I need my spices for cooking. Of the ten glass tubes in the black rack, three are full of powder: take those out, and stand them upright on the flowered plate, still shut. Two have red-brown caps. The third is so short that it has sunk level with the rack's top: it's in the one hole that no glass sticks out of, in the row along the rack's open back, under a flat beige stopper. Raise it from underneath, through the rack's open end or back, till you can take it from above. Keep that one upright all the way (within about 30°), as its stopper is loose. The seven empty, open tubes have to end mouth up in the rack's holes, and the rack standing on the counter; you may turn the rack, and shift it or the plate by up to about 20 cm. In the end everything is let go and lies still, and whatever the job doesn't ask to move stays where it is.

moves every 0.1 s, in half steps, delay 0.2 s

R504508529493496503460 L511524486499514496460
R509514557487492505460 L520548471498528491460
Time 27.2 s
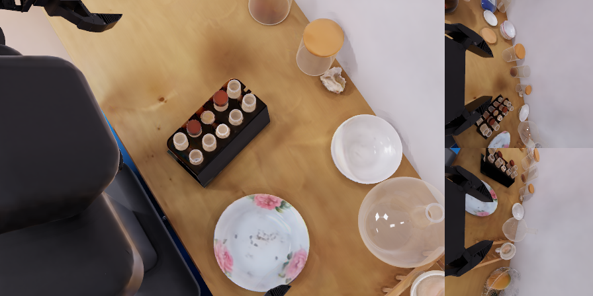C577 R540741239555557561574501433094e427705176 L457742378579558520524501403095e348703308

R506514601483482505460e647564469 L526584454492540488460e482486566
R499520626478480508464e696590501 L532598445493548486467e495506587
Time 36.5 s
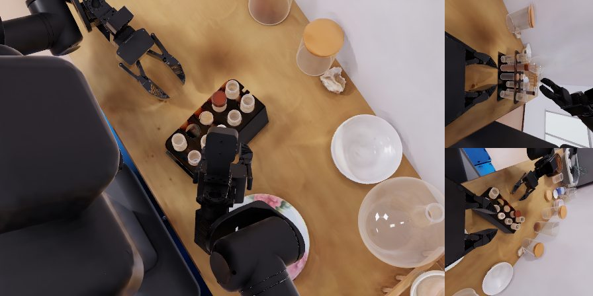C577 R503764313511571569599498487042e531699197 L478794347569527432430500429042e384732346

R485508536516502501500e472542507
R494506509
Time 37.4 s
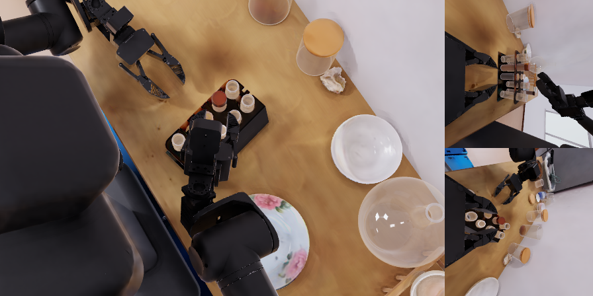C577 R499766327511557581599500486042e525711202 L478794347569527432430500429042e384732346

R506528540
R506524532
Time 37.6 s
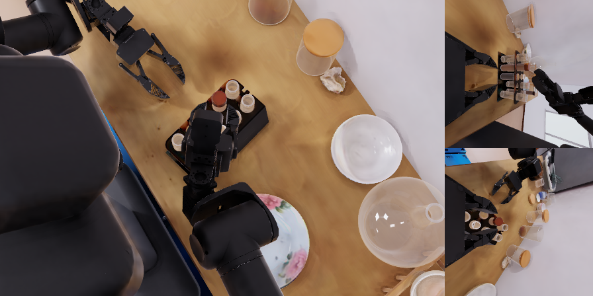C577 R499770332511557581599501487042e524713206 L478794347569527432430500429042e384732346

R505524526
R503524523
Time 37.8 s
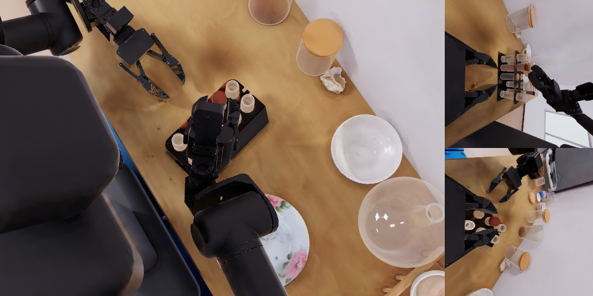C577 R499772336511557581599500487042e524715210 L478794347569527432430500429042e384732346

R501516515498500500460
R499506506500498500460
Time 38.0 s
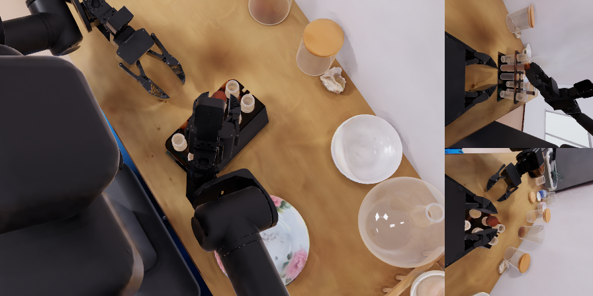C577 R500775338511557581599500486042e523716213 L478794347569527432430500429042e384732346

R500502500500500500468e493506496
R502500498500500500473e493506496
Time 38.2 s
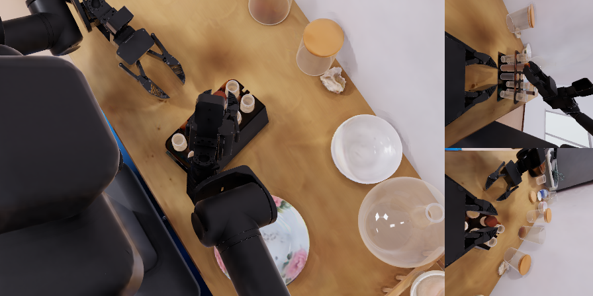C577 R500776340511557581599500487031e523717214 L478794347569527432430500429042e384732346

R500500500500500500473
R500500500500500500473
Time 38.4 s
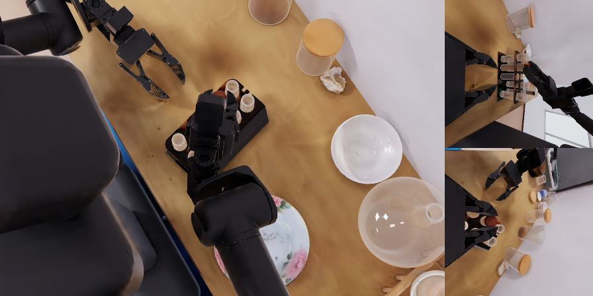C577 R500776340511557581599500487028e522717214 L478794347569527432430500429042e384732346

hold
R500470500
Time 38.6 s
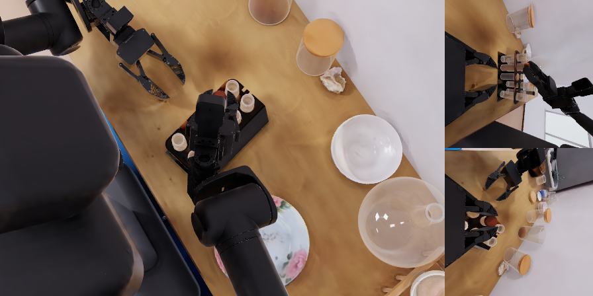C577 R500776340511557581599500487028e522717213 L478794347569527432430500429042e384732346

R500440500
R501404504502488500490
R501388504502476498490
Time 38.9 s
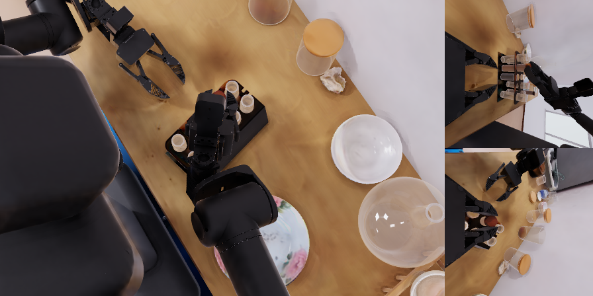C577 R500773339511558581599500487028e523716213 L478794347569527432430500429042e384732346

R504380499503474496490e537450487
R508382491502474498490e532452484
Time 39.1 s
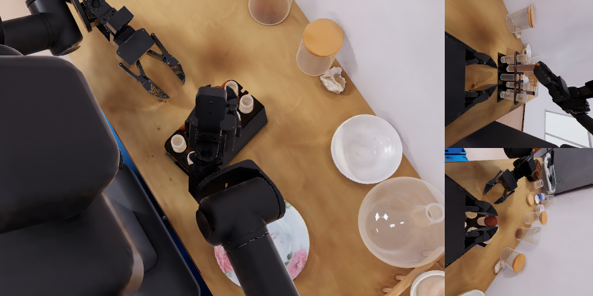C577 R499764339506558581600501493028e527712213 L478794347569527432430500429042e384732346

R524412452504482499490
R540438414505490497490
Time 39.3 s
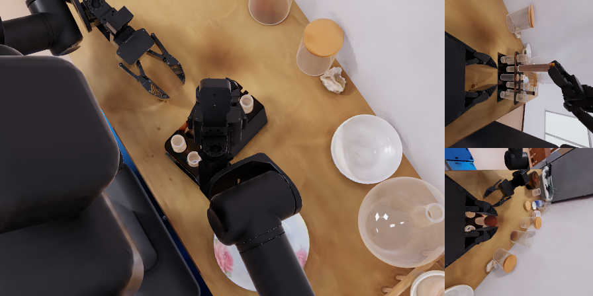C577 R499752338497559581600501503028e530707211 L478794347569527432430500429042e384732346

R542474386
R544486383
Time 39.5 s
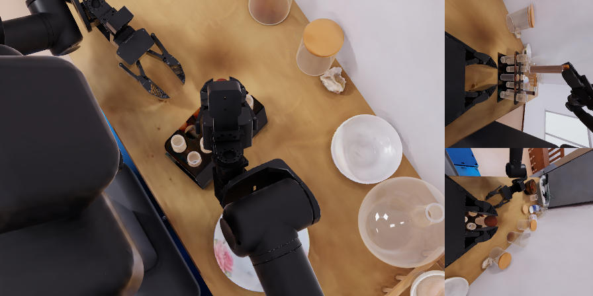C577 R502744332493557582600501508028e532701204 L478794347569527432430500429042e384732346

R544500374e444426364
R543500372e432412376
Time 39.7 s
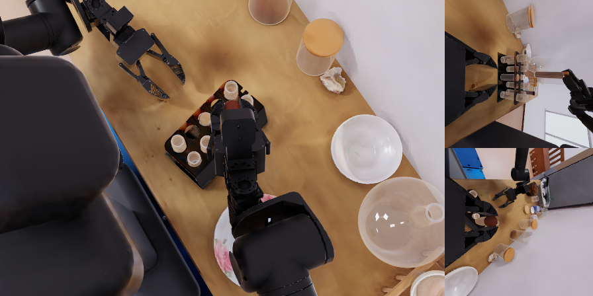C577 R507742320492557582600500510028e530693190 L478794347569527432430500429042e384732346

R543504372
R542510374
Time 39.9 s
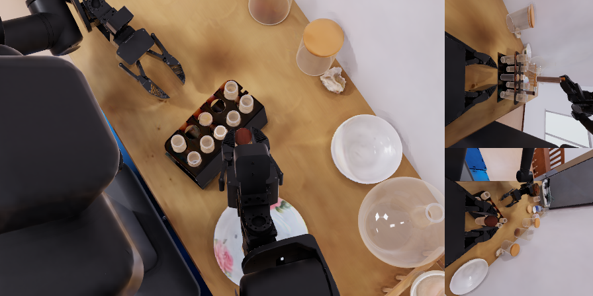C577 R511742307492557582600500510028e524684176 L478794347569527432430500429042e384732346

R539532377
R540548384
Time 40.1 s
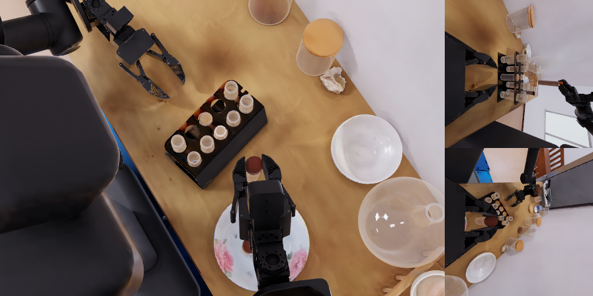C577 R516741295492556582599500510028e517674166 L478794347569527432430500429042e384732346

R528578412
R521600439
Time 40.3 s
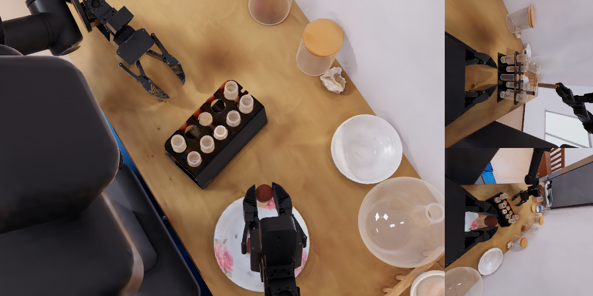C577 R520744283492556583599499510028e512665161 L478794347569527432430500429042e384732346

R504596470
R500584488
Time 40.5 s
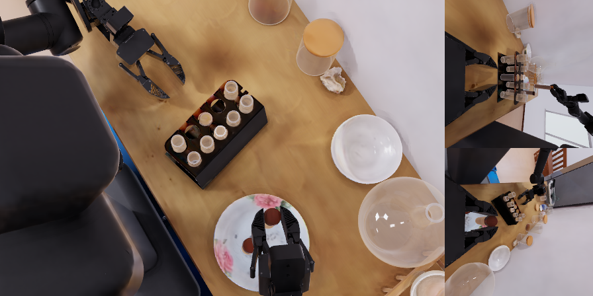C577 R523752275493556582600499510028e510665160 L478794347569527432430500429042e384732346

R498546500
R498516498
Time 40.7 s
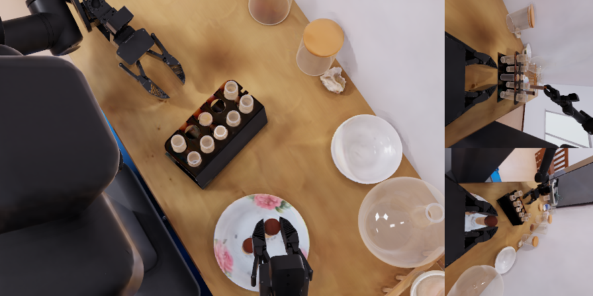C577 R523761273492557582600500510028e512669161 L478794347569527432430500429042e384732346

hold
hold
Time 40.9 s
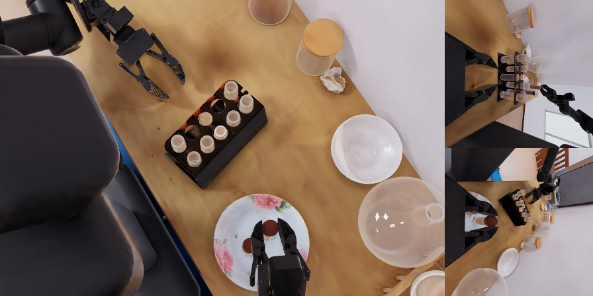C577 R523765273492557582600500509028e513672162 L478794347569527432430500429042e384732346

R499512504 L515510485
R498524508 L529520467
R498532512 L541524451
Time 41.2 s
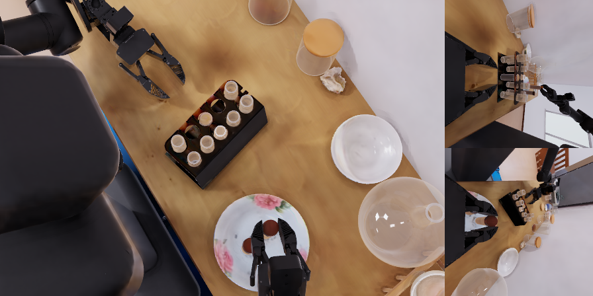C577 R523766273492557582600500509028e513673163 L478794347569527433430500429042e384732345

R498532510 L543526450
R499526506 L540520455
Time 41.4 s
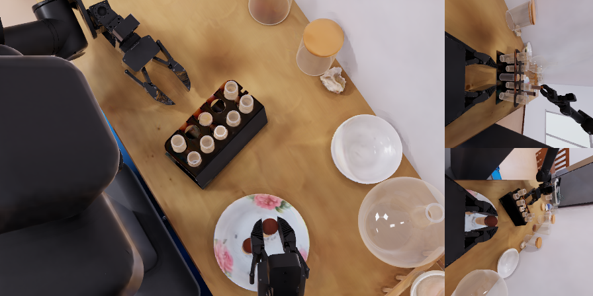C577 R523768274492557582600500509028e514675163 L482796343569527433430500429042e387733344

R499518504 L534514464
R499514504 L531510470
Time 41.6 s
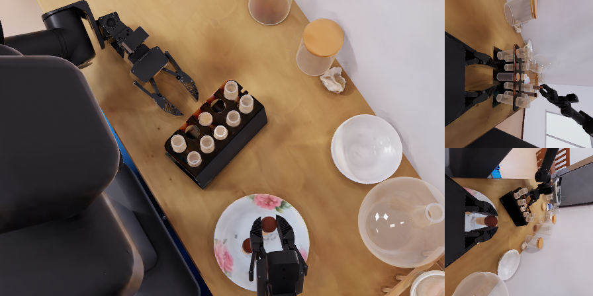C577 R523771275492557582600500510028e514678164 L486799338569527432430500429042e389735342

R500512502 L531506470
R500512500 L531504470
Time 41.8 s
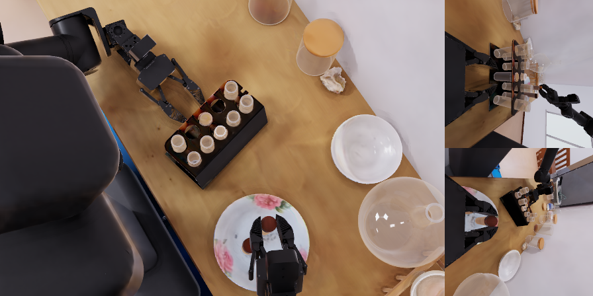C577 R523773275492557582600500509028e514679165 L489800334569527432430500429042e392736340

R500512500 L531502470
R498508500498500500515 L520500482500500500460
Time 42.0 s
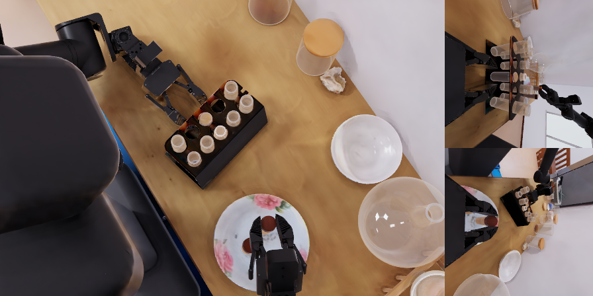C577 R523774275492557582600500509028e515680165 L492801331569527433430500429042e393737339

R498504500498500500515 L507498493500500500460
R498502502500500500513 L502500500500500500468e495496513
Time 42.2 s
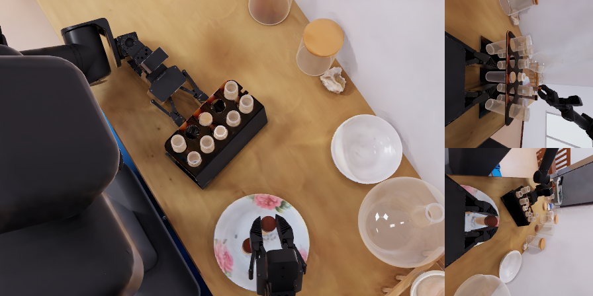C577 R523775275492557582600500509029e515681166 L495801329569527432430500429037e394737338

R500500500500500500506 L500500500500500500472e495496513
L498502500502500500472
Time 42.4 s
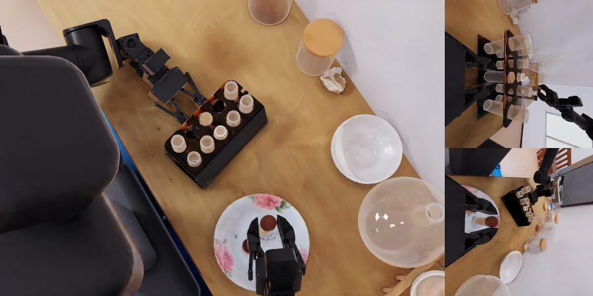C577 R523775275492558581600500509038e515681166 L496801328569527433430500429028e394737338

L500500500500500500472
hold
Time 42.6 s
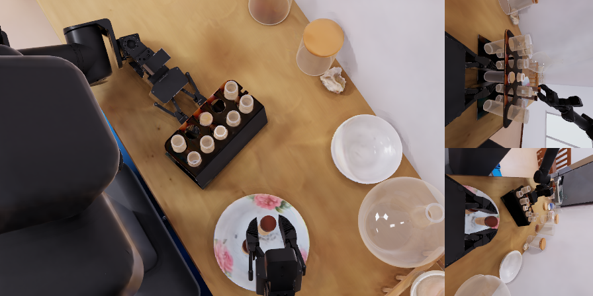C577 R523775275493557581600500509042e515681166 L496801328569527433430500429028e394737339

hold
hold
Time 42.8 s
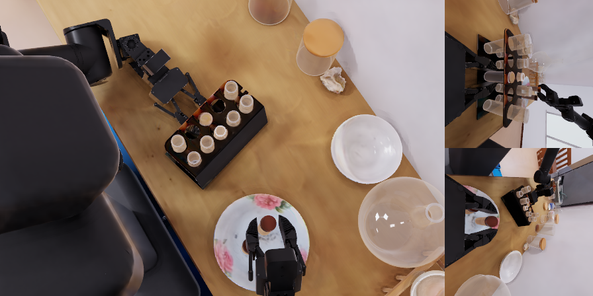C577 R523775275493558581600500509042e515681166 L495801328569527432430500429028e394737339

hold
hold
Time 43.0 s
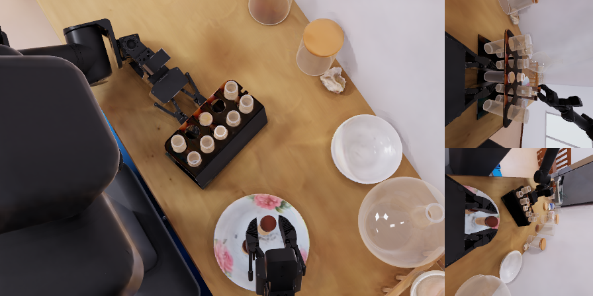C577 R523775275492558581600500509042e515681166 L495801328569527433430500429028e394737339

hold
R499470504 L500492500
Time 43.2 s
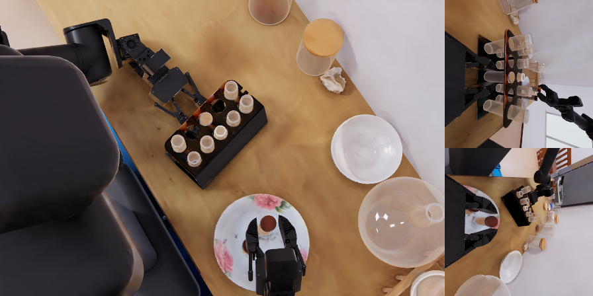C577 R523775275492558581600500509042e515681166 L495801328569527432430500429028e394737339

R497440505 L500484500
R481442545493488496500 L498480500
R459462579483476492500 L498482502
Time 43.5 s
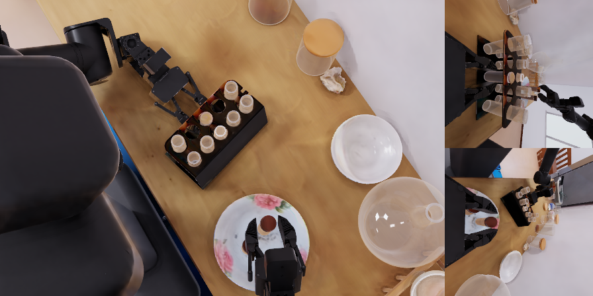C577 R523772275492558581600500509042e515679165 L496800328568527432430500429028e393737339

R444472613482468490500 L500480502
R439488620478466489500 L502476500
